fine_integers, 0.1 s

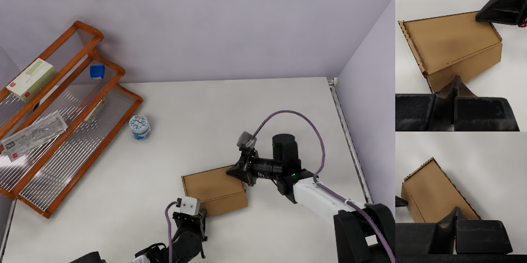R 358 -108 70, 31 85 -42, 88 -42 -20, 0. L 244 -22 47, 84 -43 -35, -32 -89 32, 0. Camera 58 13 918, 46 -3 -89, -4 -100 1
35808,-10803,6953,-19083,-10368,-10474,0,24371,-2205,4701,22548,-1403,14443,0

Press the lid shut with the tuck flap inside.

35830,-10790,6958,-19079,-10369,-10477,0,24915,-2957,4733,23315,-1228,15540,0
